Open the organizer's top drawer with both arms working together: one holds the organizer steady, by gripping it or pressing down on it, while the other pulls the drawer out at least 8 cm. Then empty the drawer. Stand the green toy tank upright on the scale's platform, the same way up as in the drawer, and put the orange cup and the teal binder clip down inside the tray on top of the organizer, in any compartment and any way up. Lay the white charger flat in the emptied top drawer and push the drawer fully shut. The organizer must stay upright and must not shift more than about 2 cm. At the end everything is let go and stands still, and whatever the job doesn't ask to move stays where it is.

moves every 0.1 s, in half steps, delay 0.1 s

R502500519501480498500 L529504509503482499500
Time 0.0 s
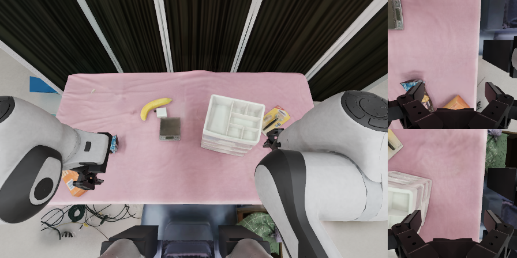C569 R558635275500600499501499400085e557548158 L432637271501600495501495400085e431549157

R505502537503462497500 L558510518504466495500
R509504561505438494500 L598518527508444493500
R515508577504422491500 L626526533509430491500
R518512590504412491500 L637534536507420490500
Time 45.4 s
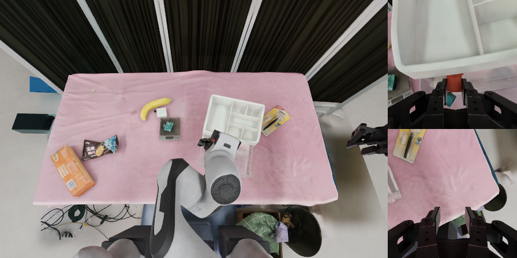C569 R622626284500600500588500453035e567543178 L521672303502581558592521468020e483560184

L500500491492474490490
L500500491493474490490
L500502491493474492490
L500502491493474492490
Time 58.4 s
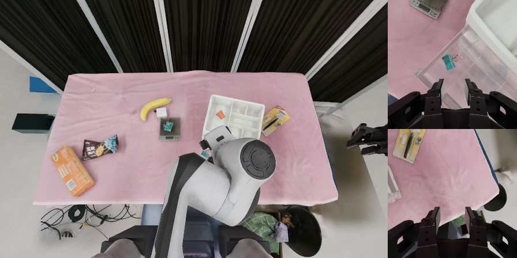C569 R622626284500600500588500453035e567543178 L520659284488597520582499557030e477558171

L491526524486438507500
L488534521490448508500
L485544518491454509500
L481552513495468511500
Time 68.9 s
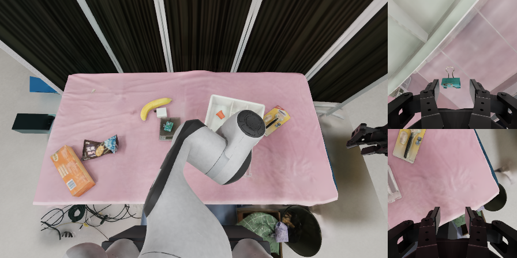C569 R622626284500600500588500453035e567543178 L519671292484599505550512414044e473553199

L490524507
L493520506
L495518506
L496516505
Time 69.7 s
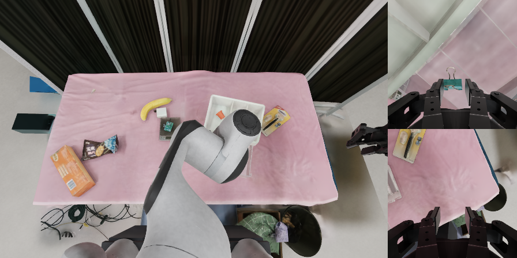C569 R622626284500600500588500453035e567543178 L518672292485599504550511414027e474553200

L496512498502500501478
L494512495501500503487
L495510496
L495508498
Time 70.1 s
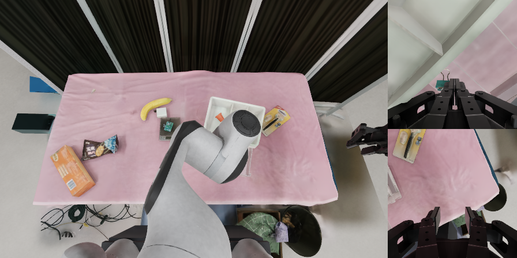C569 R622626284500600500588500453035e567543178 L518673293486599505550512414002e474553200

L496506498
L496506498
L496506500
L496506500
L496506500
L496506498
L496506498
L496506500
L496506500
L496506498
L496506500
L496506500
L496506500
L496506498
L496506498
L496506500
L496506500
L496506498
L496506500
L496502498
L496498498
L496494498
L496490498
L498484499
L498480499
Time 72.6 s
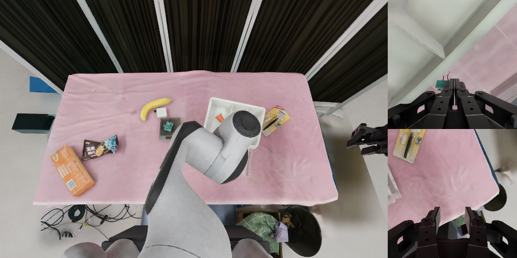C569 R622626284500600500588500453035e567543178 L518673293485599505550512414002e474553200

L498476499
L499474497
L501460494501502498539
L505444489502504496539
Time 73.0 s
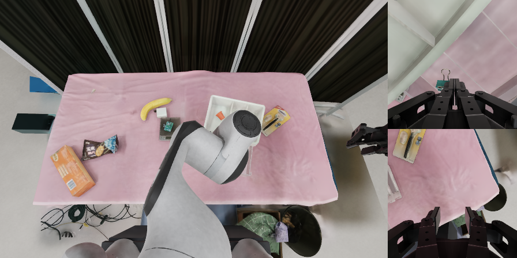C569 R622626284500600500588500453035e567543178 L518672293486599506550513415004e473553199

L508440488504508491536
L510438487505510485527
L506452487503506484518
L500468487500502487510
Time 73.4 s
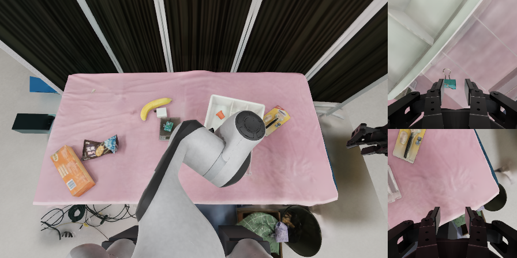C569 R622626284500600500588500453035e567543178 L520666293488599510547515413035e470551197

L497478488497500492500
L496484489
L499484493
L500484496
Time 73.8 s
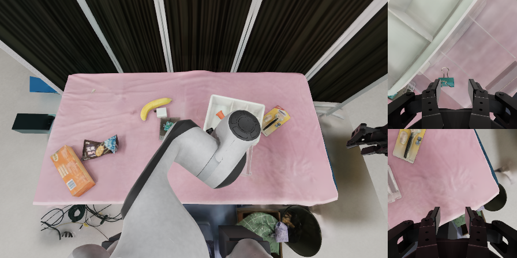C569 R622626284500600500588500453035e567543178 L520665292492599510546513412040e465548198

L500484496
L499488497
L499492497
hold
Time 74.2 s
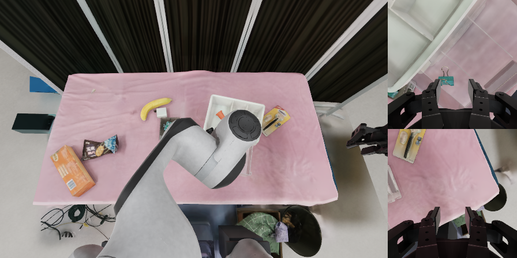C569 R622626284500600500588500453035e567543178 L520663292493599510546512412040e463547199

hold
hold
hold
hold
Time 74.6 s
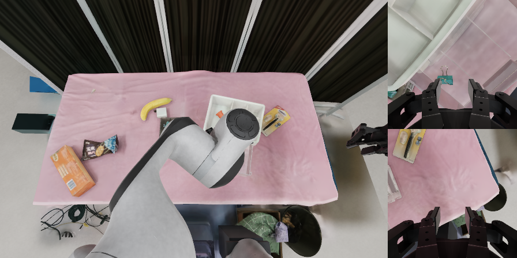C569 R622626284500600500588500453035e567543178 L520663291494599509547511412040e461547200

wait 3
L503516512512502492460
L507532523523504484460
L508540526526506481463
L506542520524506480472
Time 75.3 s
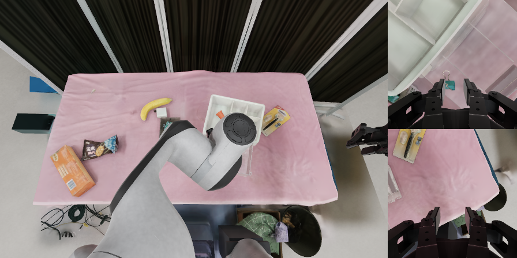C569 R622626284500600500588500453035e567543178 L521664293498599515546515413023e461547200

L505530513517504486482
L505518509509504491491
L504508511505502494500
L504504511502502495500
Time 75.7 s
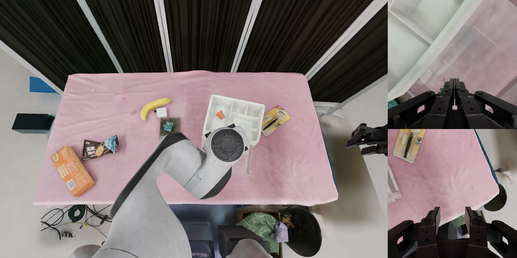C569 R622626284500600500588500453035e567543178 L521668294504597523546519413002e462547200

L505514513
L502526514
L499534517
L496538518
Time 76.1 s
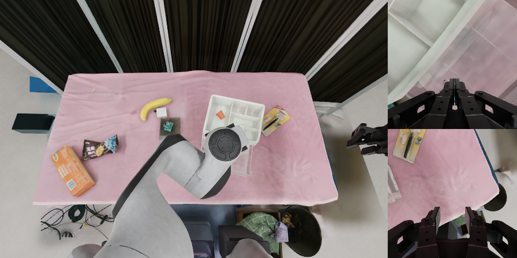C569 R622626284500600500588500453035e567543178 L522670295506597523546518413002e463547200

L498528514
L500518513
L499508506498514504499
L498504504495528506499
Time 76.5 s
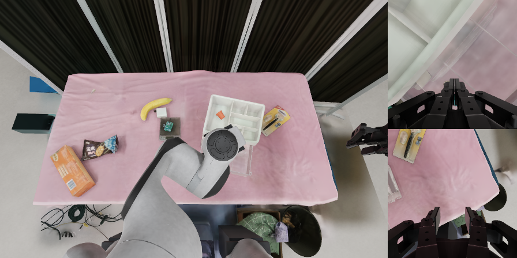C569 R622626284500600500588500453035e567543178 L521674296505597523545518413002e466549201

L494502499490538508499
L494500495487544509499
L491498491482548510499
L488498488482550510499
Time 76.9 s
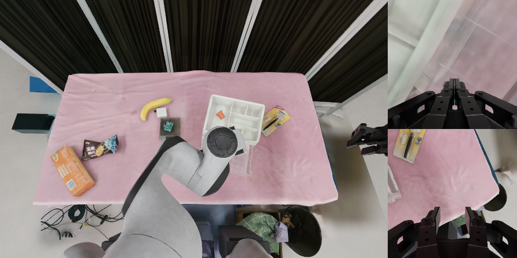C569 R622626284500600500588500453035e567543178 L520675295504598520529518406002e466549202

L486498487482550510499
L487498485482550510499
L487498485482552510499
L489498486485552509499
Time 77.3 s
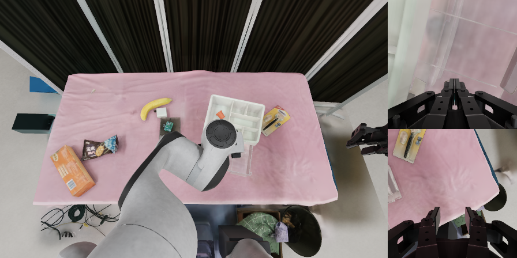C569 R622626284500600500588500453035e567543178 L519675294503599512504512401002e464549204

L488498488486552507499
L488498488486554507499
L489496491489538506499
L489496495491524505499
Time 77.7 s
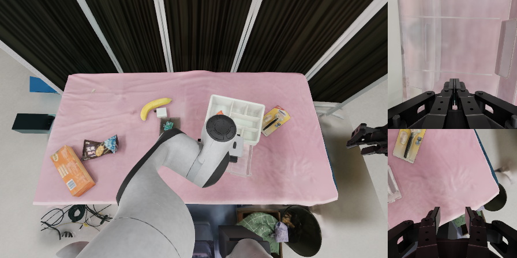C569 R622626284500600500588500453035e567543178 L518675292502600507480507402002e463548206

L493496497494512504499
L495496498495508502499
L494496499495506502499
L494496499495506502499
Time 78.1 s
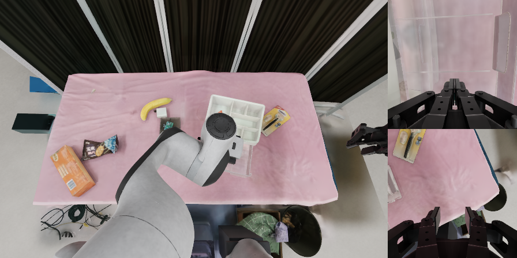C569 R622626284500600500588500453035e567543178 L518675292502600505474506404002e463548206

L496496500
L497496501
hold
L502496501
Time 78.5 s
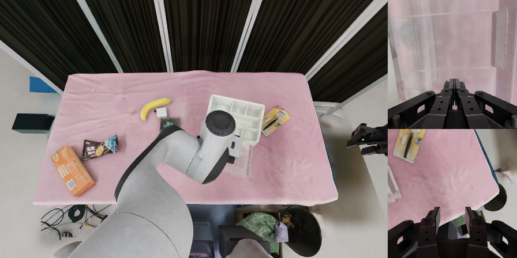C569 R622626284500600500588500453035e567543178 L517675292501600503472503404002e463548207

L504496500
L504496500
L504496500
L504498502
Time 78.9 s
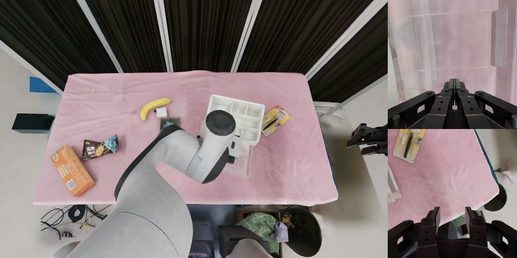C569 R622626284500600500588500453035e567543178 L517675292501600503471503404002e463548207

L502498501
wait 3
L499502497497512501499
L496502494497526503499
L496502494495532502499
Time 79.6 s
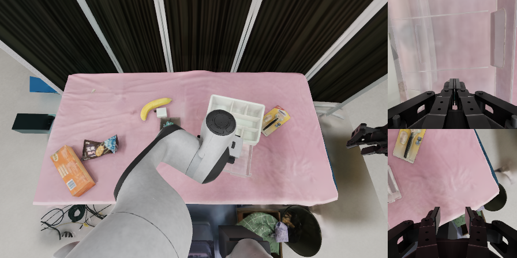C569 R622626284500600500588500453035e567543178 L517675292501600503469503405002e462548207

L495500496495532502499
L496500498497522501499
L498498499497512501499
L505478485497496501499
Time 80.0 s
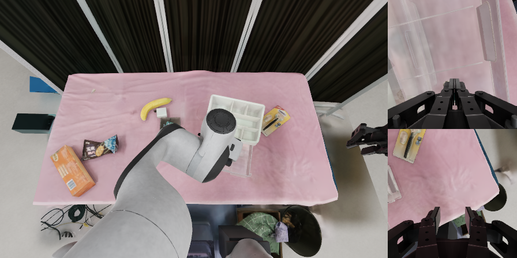C569 R622626284500600500588500453035e567543178 L517675291500600501456501410002e462548207

L511456472499482502499
L511444461500468500499
L507440451499460497499
L499456449499464497499
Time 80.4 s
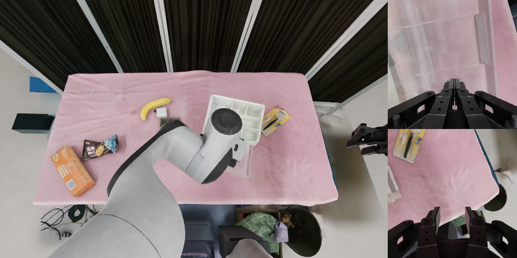C569 R622626284500600500588500453035e567543178 L518670289498600501463500407002e457546207

L491474448497472497499
L487492446497482497499
L486502445497488497499
L489506456497492497499
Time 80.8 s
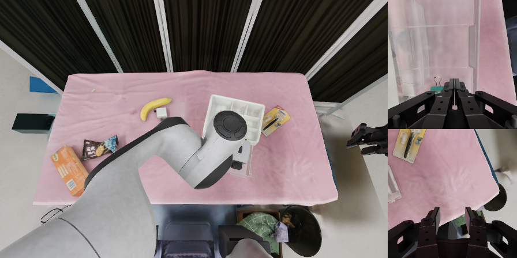C569 R622626284500600500588500453035e567543178 L518664284499600502475501403002e448544207

L493508466497494497499
L497508477
L499510484
L497508512
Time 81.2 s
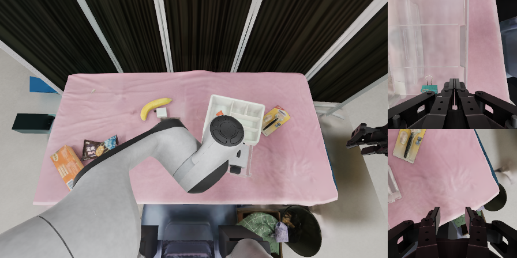C569 R622626284500600500588500453035e567543178 L517664281499600501476500403002e443543208

L493504539
L490508557503498499540
L491512568507500499540
L493524563512502499540
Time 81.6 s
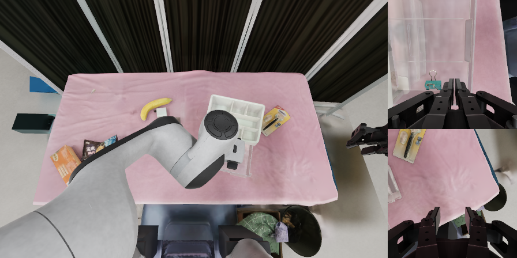C569 R622626284500600500588500453035e567543178 L514664284500600500478500402009e444543208

L495536555518502499532
L500542539515502500523
L499546526511502501514
L499538517506500501505
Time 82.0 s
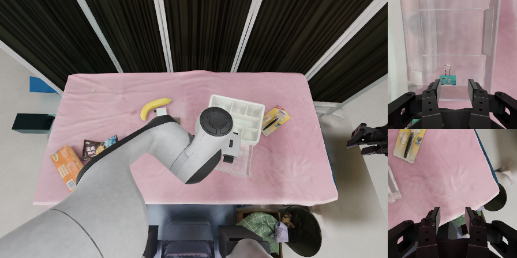C569 R622626284500600500588500453035e567543178 L513666291501600506477506403042e448544207

L500528513
L501520512
L504516511
L505514509
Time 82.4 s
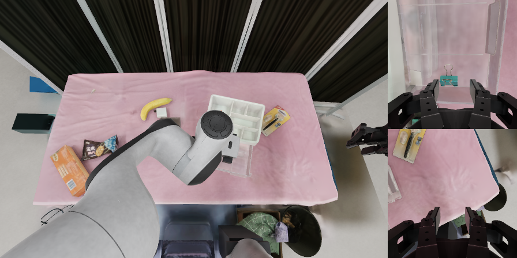C569 R622626284500600500588500453035e567543178 L513668291499600507477507403044e452545207

L505514509
L503512508
L500510504
L499506502
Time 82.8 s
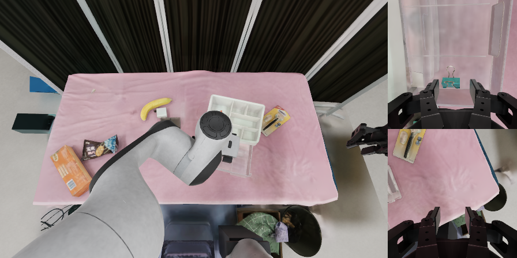C569 R622626284500600500588500453035e567543178 L513670292500600508477508403044e453545207

hold
hold
hold
hold
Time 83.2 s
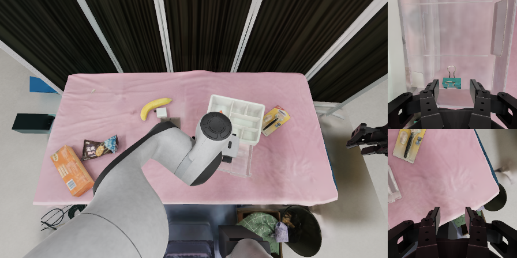C569 R622626284500600500588500453035e567543178 L513670293500600509477508403044e455545206

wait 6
L504502502501500498500
L505508504504500500500
L503508503
L501510503
L499508502
L498508504
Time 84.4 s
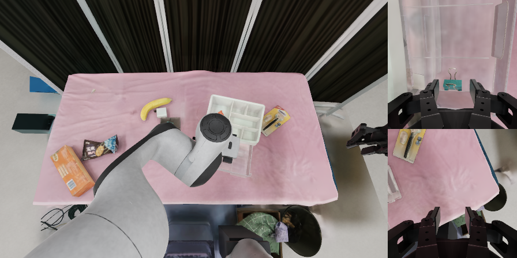C569 R622626284500600500588500453035e567543178 L514671293501600510477510403044e455545206

L498506504
L498506504
L498506504
L498506504
L498504504
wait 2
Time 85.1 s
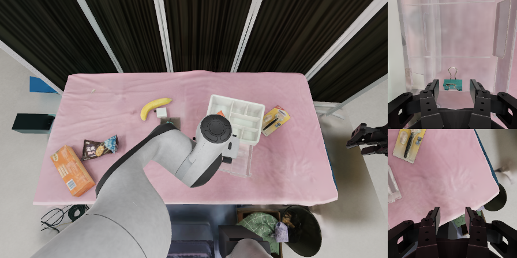C569 R622626284500600500588500453035e567543178 L513672293500599510477510403044e456546206

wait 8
L503502499
L503506499
L501510498
L500514500
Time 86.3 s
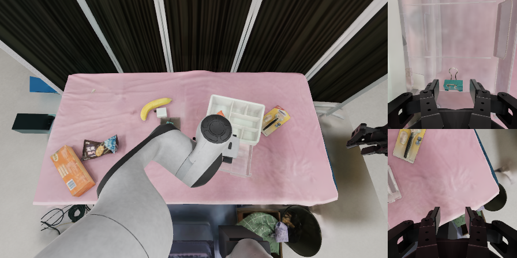C569 R622626284500600500588500453035e567543178 L514672293501599510478510403044e457546206

L497518501
L497518501
L495516502
L495512502
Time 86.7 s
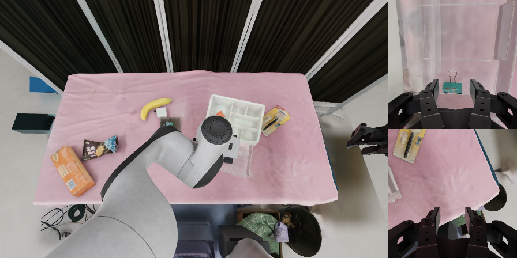C569 R622626284500600500588500453035e567543178 L514673293501599510479510403044e458546206

L495510502
L495508502
L495506502
L495506502
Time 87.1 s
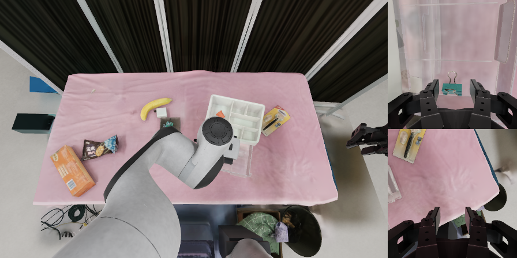C569 R622626284500600500588500453035e567543178 L514674293500599511478510403044e459547206

L495504502
L496504500
hold
hold
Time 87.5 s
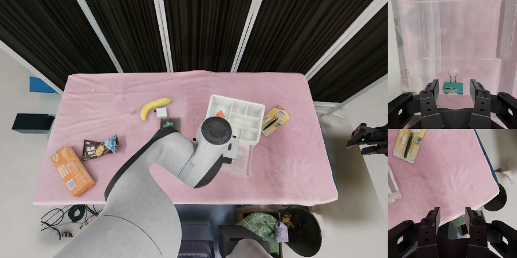C569 R622626284500600500588500453035e567543178 L514674293500599511477510403044e459547206

hold
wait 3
L501498498498500499460
L501498498498500499460
L500498500500500500460
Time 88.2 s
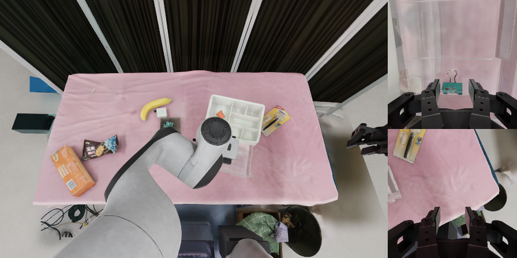C569 R622626284500600500588500453035e567543178 L513675293500599510477510403037e459547206

L500498500500500500468
L500498500500500500472
L500498500500500500472
L500498500500500500472
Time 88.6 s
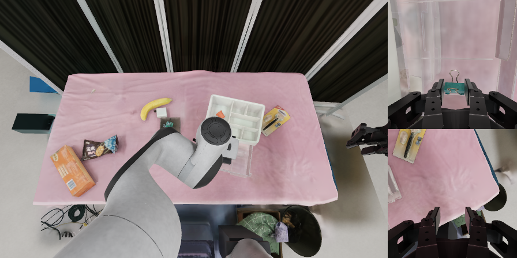C569 R622626284500600500588500453035e567543178 L514675293500599511477510403029e459547206

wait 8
L503472497
L507444494
L511408494
L516380490
L524376509493476497490
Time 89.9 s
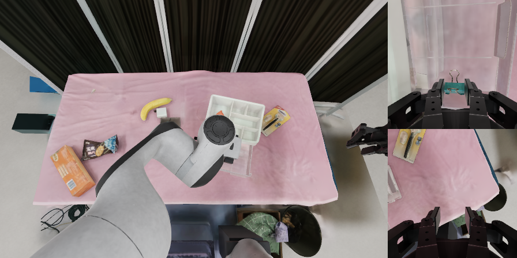C569 R622626284500600500588500453035e567543178 L515668294499599512476512404029e454545206

L527384528487456494490
L527414552486438496490
L532442565485426500490
L534466575487422505490
